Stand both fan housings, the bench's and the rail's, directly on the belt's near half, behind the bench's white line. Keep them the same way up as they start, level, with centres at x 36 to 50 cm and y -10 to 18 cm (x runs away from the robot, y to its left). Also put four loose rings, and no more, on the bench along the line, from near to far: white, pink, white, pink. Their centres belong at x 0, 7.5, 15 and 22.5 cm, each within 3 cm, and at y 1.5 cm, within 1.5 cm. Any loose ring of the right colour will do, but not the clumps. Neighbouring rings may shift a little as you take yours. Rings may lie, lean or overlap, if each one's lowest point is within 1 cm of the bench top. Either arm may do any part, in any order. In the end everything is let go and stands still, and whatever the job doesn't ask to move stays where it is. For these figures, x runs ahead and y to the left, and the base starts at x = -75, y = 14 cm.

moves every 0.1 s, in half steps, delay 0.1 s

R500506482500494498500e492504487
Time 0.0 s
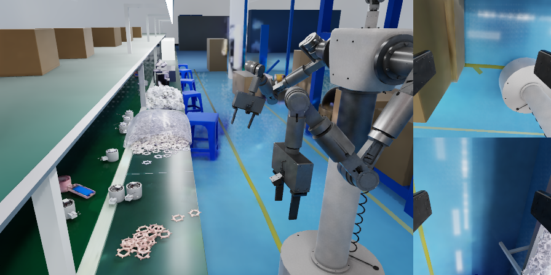C520 R547630661470595497405470488094e602602714 L555626446498600498485501599094e610601449 E500543

R503522428499476490500e470514448 L502502496
R509536364500452482500e448520401 L502502496
R519540315503434478500e430518360
R532536286507420479500e426508334
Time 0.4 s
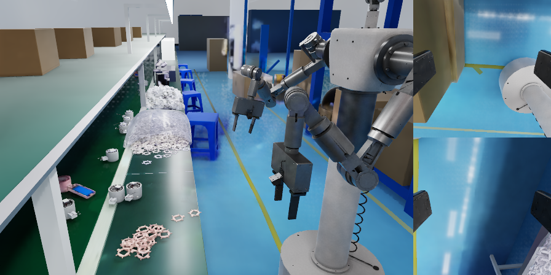C520 R548636643480598492409479463094e596604701 L555626446498600498485501599094e610601449 E500543

R544524286510414483500e431492322
R555512301514414486500e443478324
R554504337515424492500e459470344
R545498381515442496500e475470378
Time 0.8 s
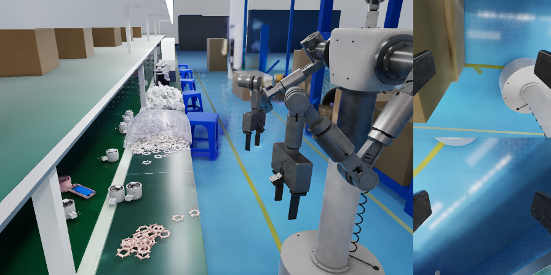C520 R559641597498600495453495412094e582602666 L555626446498600498485501599094e610601449 E500543

R531496427510464499500e488480422
R512496469502486500500e496492467
R505498493
R504500497
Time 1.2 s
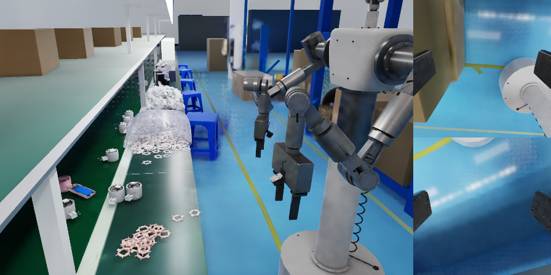C520 R562641588499600500468500405094e579599653 L555626446498600498485501599094e611601449 E500543

R504500497
R504500497
R504500497
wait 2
L498504502498498500500e499502504
L495516509494490499500e502508514
L492530517490480501500e509514527
L487542525486472502500e513522538
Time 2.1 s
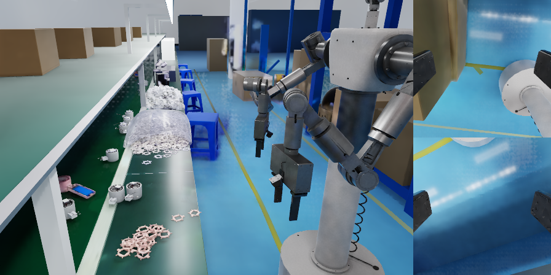C520 R562641588499600500468500405094e579599653 L554628446499600495479505598094e611602451 E500543

L484550530479466505500e516524548
L483552538476464511500e523528557
L480548544474464517500e526528566
L477540552473464521500e527526570
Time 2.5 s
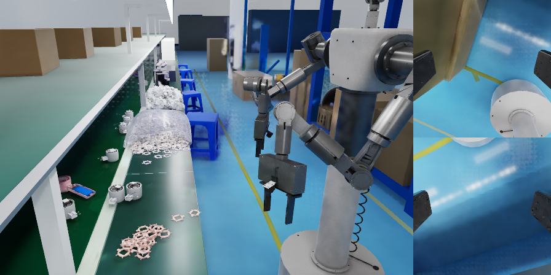C520 R562641588499600500468500405094e579599653 L551638453495597478452517586094e615607461 E500543

L476528559474466527500e529524572
L474516563478472533500e531522572
L471504567479476536500e532518569
L473492569483480536500e528512564
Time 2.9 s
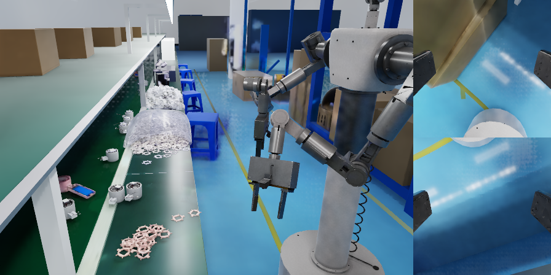C520 R562641588499600500468500405094e579599653 L545643466482589458428518568094e621612476 E500543

L475484567488486535500e527510558
L481480558492490531500e523506545
L486482545495492524500e516504532
L491490525498496514500e510502519
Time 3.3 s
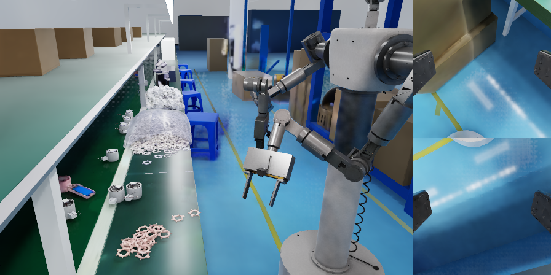C520 R562641588499600500468500405094e579599653 L540640479466578448419504558094e626614487 E500543

L497496512e503500508
hold
hold
hold
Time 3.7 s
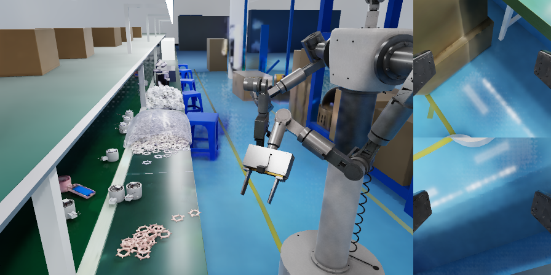C520 R562641588499600500468500405094e579599653 L539639481464577447418501557094e627614489 E500543

hold
B504498500
B509496500
B513493500
B516492499
B517491500
B517491500
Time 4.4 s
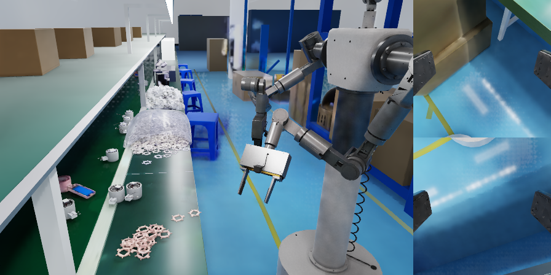C520 R559641589499600500468500405094e576599654 L536639482464577447418501557094e624614490 E500543

B517491499
B517491500
B517491500
B517491500
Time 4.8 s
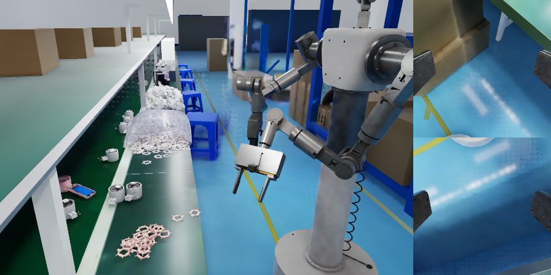C520 R554641591499600500468500405094e572599656 L531639484464577447418501557094e619614492 E500543

B517491500
B517491499
B516491499
B516491500
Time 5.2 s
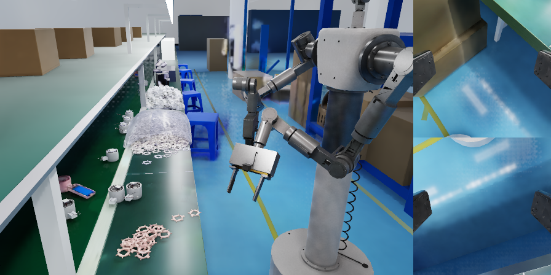C520 R550641592499600500468500405094e567599657 L527639486464577447418501558094e615614493 E500543

B517491500
B517491499
B517491500
B517491500
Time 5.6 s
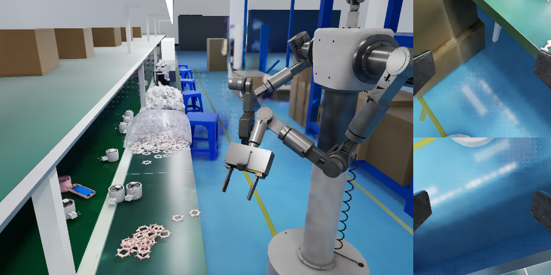C520 R545641594499600500468500405094e562599659 L522639487463577447418501558094e610614495 E500543

B517491499
B517491499
B517491500
B517491500
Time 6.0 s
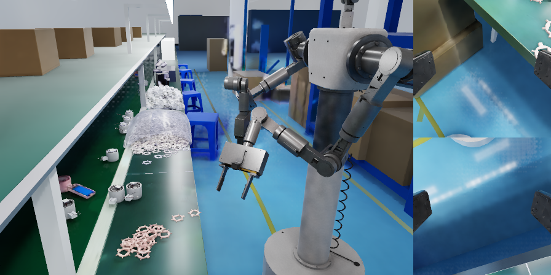C520 R540641596499600500468500405094e558599661 L517639489463577447418501558094e605614497 E500543

B517491500
B517491500
B517491499
B517491500
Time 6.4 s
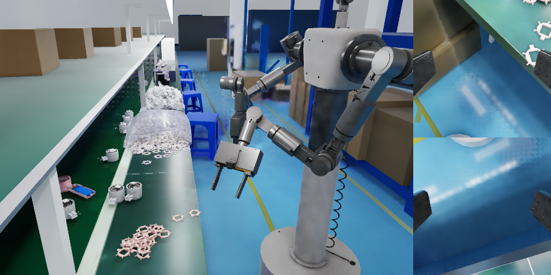C520 R536641597499600500468500405094e553599662 L513639491463577447418501558094e601614498 E500543

B517491500
B517491500
B517491500
B517491499
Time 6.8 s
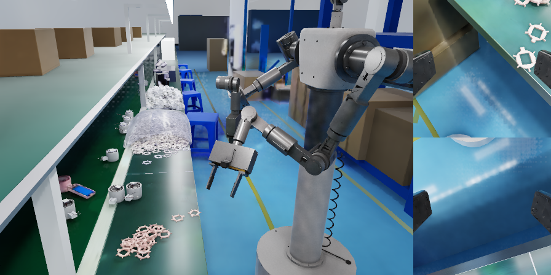C520 R531641599499600500468500405094e548599664 L508639492463577447418501558094e596614500 E500543

B517491499
B517491500
B517491500
B517491500
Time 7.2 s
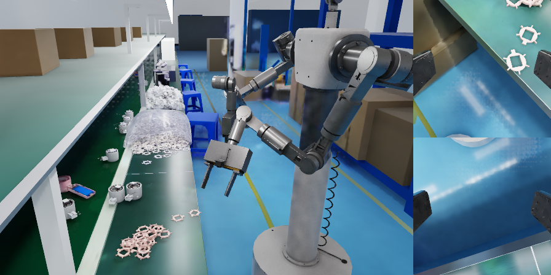C520 R526641601499600500467500405094e544599666 L503639494463577447418501558094e591614502 E500543

B517491500
B517491500
B517491499
B516491499
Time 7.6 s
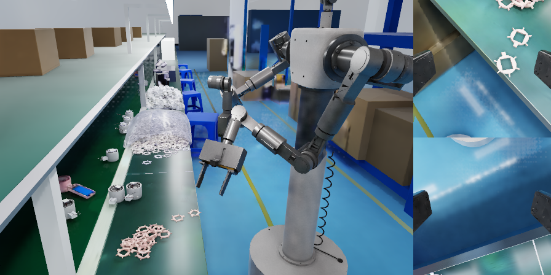C520 R522641603499600500467500405094e539599667 L499639496463577447418501558094e587614503 E500543

B516491500
B517491500
B517491500
B517491500
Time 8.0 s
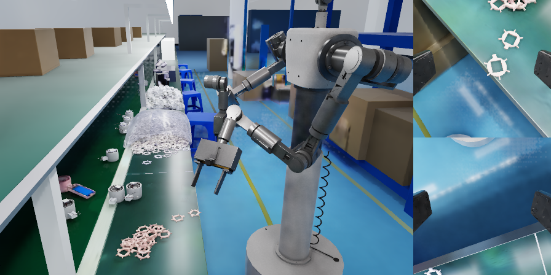C520 R517641604499600500467500405094e535599669 L494639497463577447418501558094e582614505 E500543

B517490499
B517491500
B517491500
B517491499
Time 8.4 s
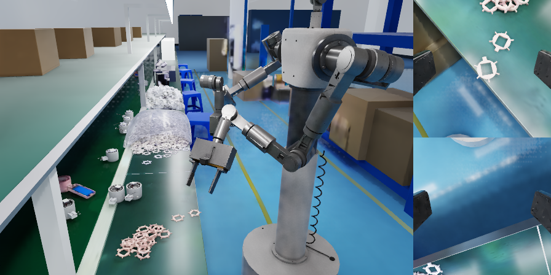C520 R513641606499600500467500405094e530599671 L489639499463577447418501558094e577614507 E500543

B517491499
B517491500
B517491500
B517491500
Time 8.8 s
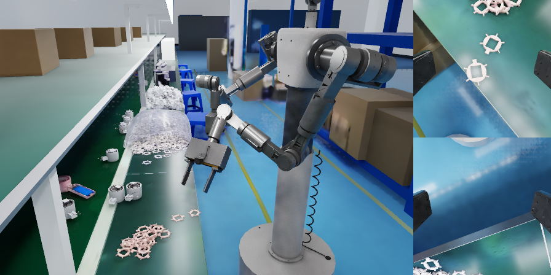C520 R508641608499600500467500405094e525599673 L484639501463577447418501558094e573614509 E500543

B517491500
B517491499
B517491499
B517491500
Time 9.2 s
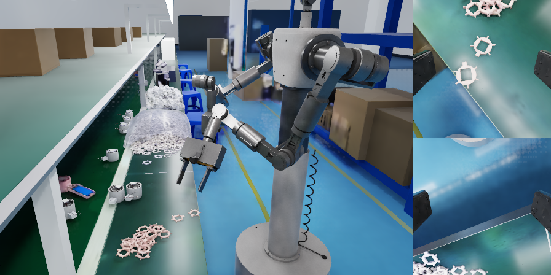C520 R503641609499600500467500405094e521599674 L480639503463577447418501558094e568614510 E500543

B517491500
B517491500
B517491500
B517491499
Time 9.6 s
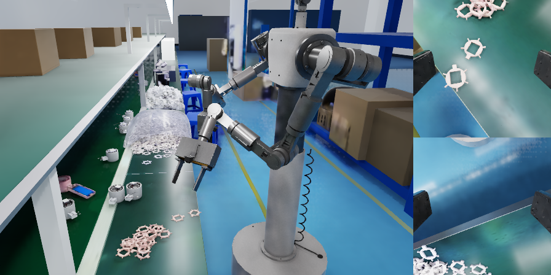C520 R499641611499600500467500406094e516599676 L475639504463577447418501558094e563614512 E500543

B517491499
B517491500
B516491500
B516491499
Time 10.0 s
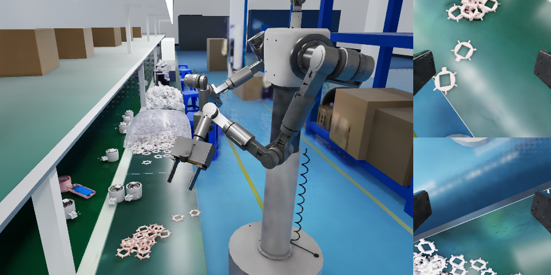C520 R494641613499600500467500406094e511599678 L470639506463577447418501558094e558614514 E500543

B517491500
B517491500
B517491500
B517491500
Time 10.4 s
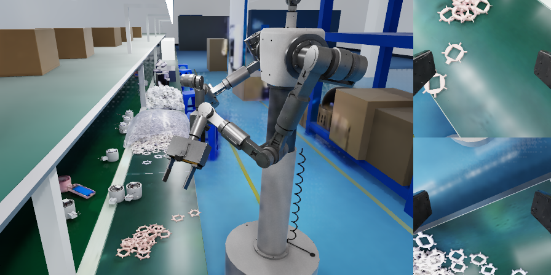C520 R489641615499600500467500406094e506599680 L465639508463577447418501558094e553614515 E500543

B517491499
B517491499
B517491500
B517491500
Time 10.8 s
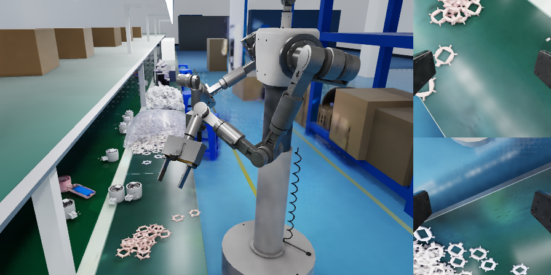C520 R485641616499600500467500406094e502599681 L461639509463577447418501558094e549614517 E500543

B517491500
B517491500
B517491499
B517491499
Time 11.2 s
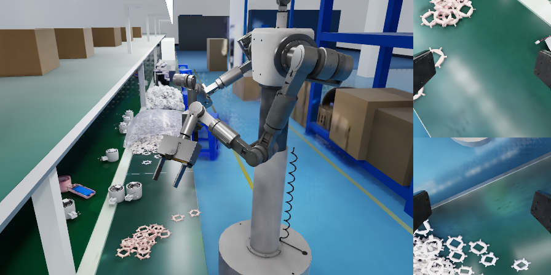C520 R480641618499600500467500406094e497599683 L456639511463577447418501558094e544614519 E500543

B517491500
B517491500
B517491500
B517491500
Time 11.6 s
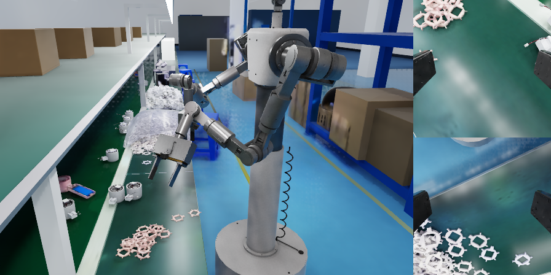C520 R475641620499600500467500406094e493599684 L452639513463577447419501558094e540614520 E500543

B517490499
B517490500
B517491500
B517491499
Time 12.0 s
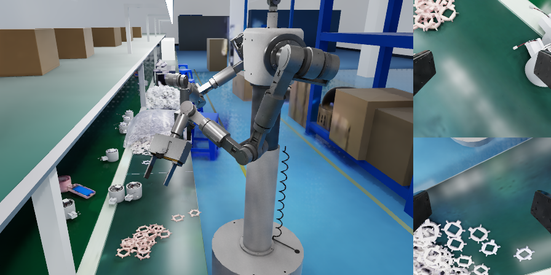C520 R471641621499600500467500406094e488599686 L447639515463577447419501558094e535614522 E500543

B517491499
B517491500
B517491500
B517491499
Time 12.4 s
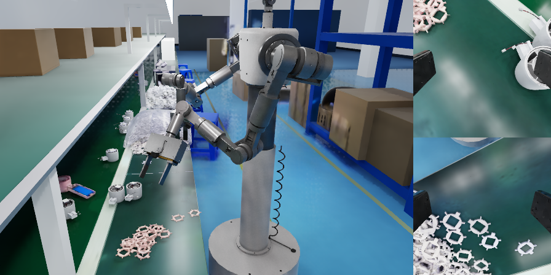C520 R466641623499600500467500406094e484599688 L442639516463577447419501558094e530614524 E500543

B516491500
B516491500
B517491499
B517491500
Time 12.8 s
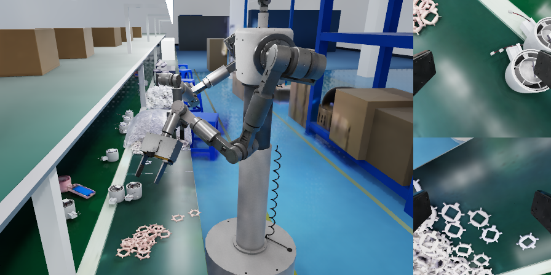C520 R461641625499600500467500406094e479599690 L438639518463577447419501558094e526614525 E500543

B517491500
B517491500
B517491499
B517491499
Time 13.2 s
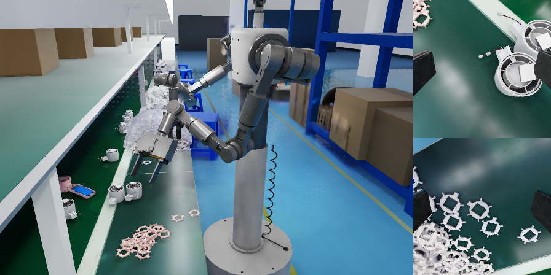C520 R457641626499600500467500406094e474599691 L433639520463577447419501558094e521614527 E500543

B517491500
B517491500
B517491500
B517491500
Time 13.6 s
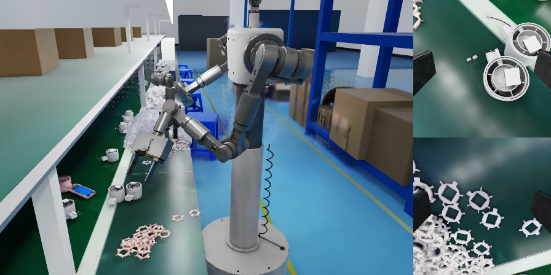C520 R451641628499600500467500406094e469599693 L428639522463577448419501558094e516614529 E500543

B512493500
B508495500
hold
hold
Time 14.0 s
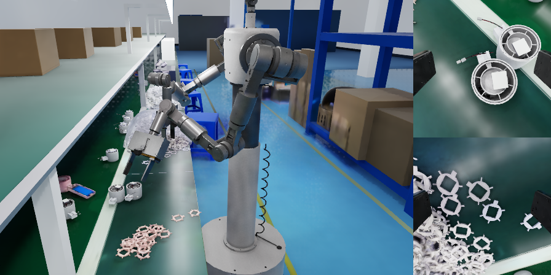C520 R449641630499600500467500406094e466599694 L425639523463577448419501558094e513614530 E500543

hold
hold
L496510504498500500489
L491520509498500500489
L490522513e481494478
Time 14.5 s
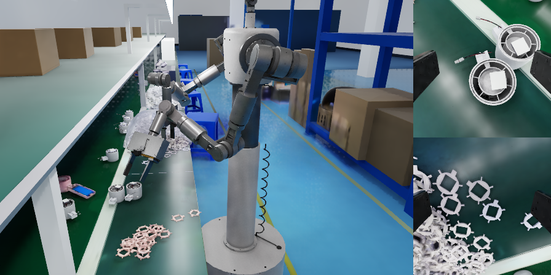C520 R448641630499600500467500406094e466599694 L424640523463576447418501558086e512614530 E500543

L492522513e474494469
L496524504500500498495
L498526500500500498495
L500528500
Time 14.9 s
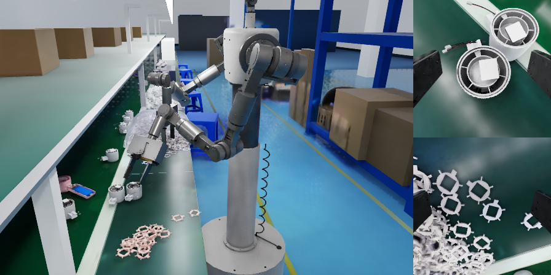C520 R448641630499600500467500406094e466599694 L423645527463577447419501558080e510614527 E500543

L500528500e491500471
L500528500e486498464
L500528498
L500528498
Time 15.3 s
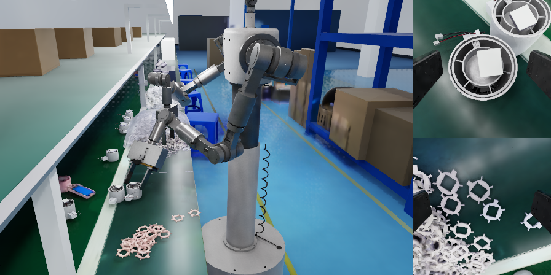C520 R448641630499600500467500406094e466599694 L423651526464577447418501558080e509614522 E500543

L500522500
L500514500e492498485
L500512500e490496483
L500508498498500500466
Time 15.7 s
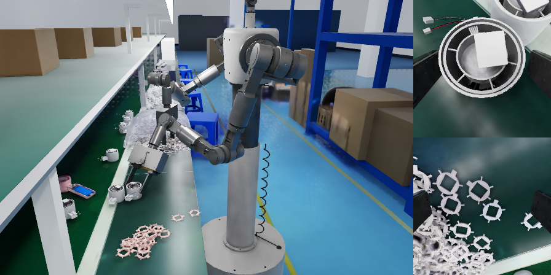C520 R448641630499600500467500406094e466599694 L423656527464577448419501558080e510614521 E500543

L500502500500500500466
L500500500500500500485
L500500500500500500486
L500500500500500500486
L500500500500500500486
L500480500
L500462500
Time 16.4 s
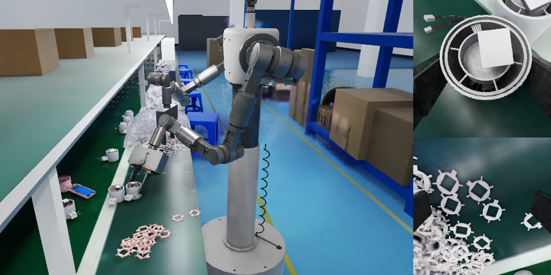C520 R448641630499600500467500406094e466599694 L423655526464577447419501558060e509614520 E500543

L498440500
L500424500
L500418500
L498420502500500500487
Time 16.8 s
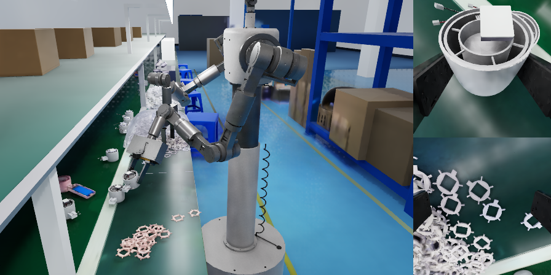C520 R448641630499600500467500406094e466599695 L423642526464577447419501558054e505612520 E500543

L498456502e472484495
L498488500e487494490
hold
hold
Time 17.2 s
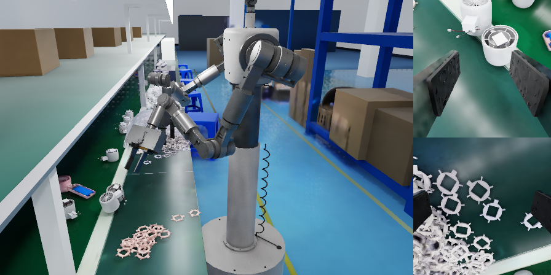C520 R448641630499600500467500406094e466599695 L422633527463577448419501559046e500608521 E500543

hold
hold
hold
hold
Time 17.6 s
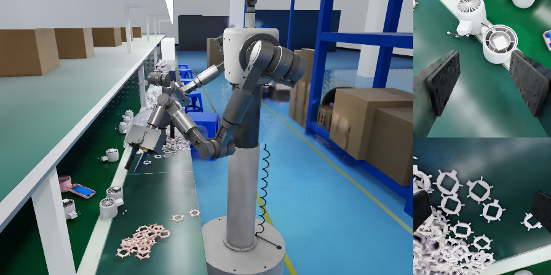C520 R448641630499600500467500406094e466599695 L422633527463577448419501558046e500608521 E500543

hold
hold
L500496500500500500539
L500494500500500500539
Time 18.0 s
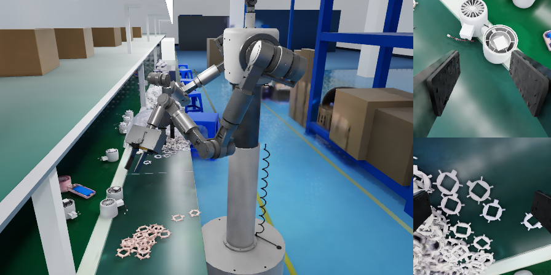C520 R448641630499600500467500406094e466599695 L422633527463577448419501558055e500608521 E500543

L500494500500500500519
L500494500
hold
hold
